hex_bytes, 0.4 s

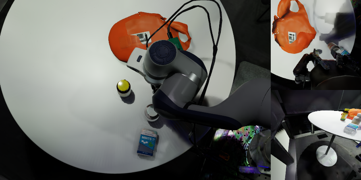R 50 1351 273, -5 100 -3, 35 -1 -94, 69. Camera 1494, 0 98 18, 100 0 0

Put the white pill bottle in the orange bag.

7549CD81580E8457A82B1
